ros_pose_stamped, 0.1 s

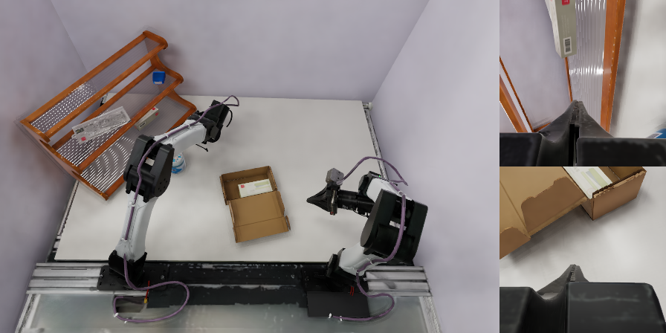R 233 -237 86, 30 91 -29, 95 -31 0, 0. L 494 229 98, 59 65 -48, -29 -39 -87, 0. Camera -184 1 969, 52 -4 -85, 0 -100 5
right_pose: {position: {x: 0.2333, y: -0.2365, z: 0.0857}, orientation: {x: -0.651, y: -0.472, z: -0.481, w: 0.349}}
right_gripper: {position: 0.0000}
left_pose: {position: {x: 0.4938, y: 0.2293, z: 0.0981}, orientation: {x: -0.810, y: 0.293, z: -0.194, w: 0.470}}
left_gripper: {position: 0.0000}

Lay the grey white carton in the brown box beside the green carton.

right_pose: {position: {x: 0.2333, y: -0.2364, z: 0.0857}, orientation: {x: -0.651, y: -0.472, z: -0.481, w: 0.349}}
left_pose: {position: {x: 0.4986, y: 0.2503, z: 0.0833}, orientation: {x: -0.793, y: 0.281, z: -0.168, w: 0.513}}
